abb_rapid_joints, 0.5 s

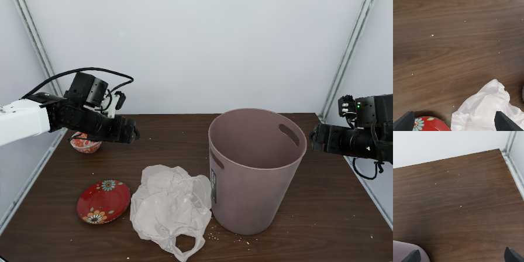R joints 13 59 50 -28 8 16, 324 -348 226, 80 5 -60, -5 -99 -15, 87. L joints -26 88 74 -35 2 -13, 376 211 201, 56 -33 -76, -29 -94 19, 78. Camera -174 1 661, 78 0 -63, 0 -100 -1
T_ROB_R: MoveAbsJ [13.1,58.9,50.2,-28.5,7.5,16.4], vmax, fine, tool0;
T_ROB_R: g_MoveTo 86.6;
T_ROB_L: MoveAbsJ [-25.8,87.7,73.8,-35.3,2.5,-13.2], vmax, fine, tool0;
T_ROB_L: g_MoveTo 77.7;

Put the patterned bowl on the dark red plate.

T_ROB_R: MoveAbsJ [10.6,54.5,44.7,-18.8,1.6,1.0], vmax, fine, tool0;
T_ROB_R: g_MoveTo 86.1;
T_ROB_L: MoveAbsJ [-14.1,93.2,79.5,-42.2,7.3,-13.4], vmax, fine, tool0;
T_ROB_L: g_MoveTo 69.8;
